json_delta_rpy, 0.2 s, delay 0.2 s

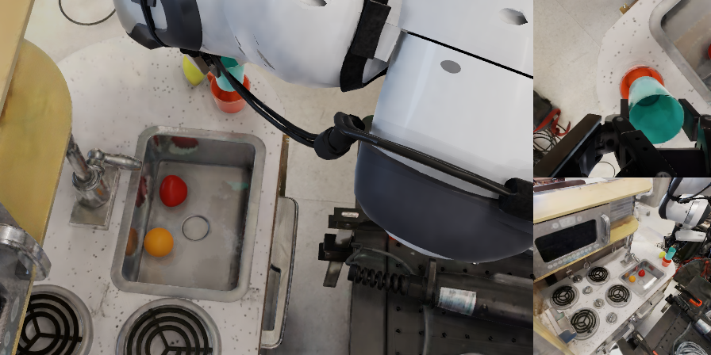R 532 -354 117, 0 1 -100, 65 76 0, 49. Camera 406 223 970, 6 -43 -90, -99 -13 0

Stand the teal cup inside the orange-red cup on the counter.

{"arm": {"position": {"x": 0.7, "y": 0.3, "z": -10.6}, "grip": 0.10}}
